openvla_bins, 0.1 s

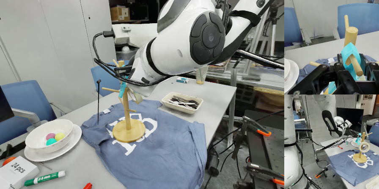R -59 -82 508, -46 0 89, 86 -27 44, 33. Camera 470, -4 -89 -45

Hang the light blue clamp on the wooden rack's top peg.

128 128 128 128 128 128 1
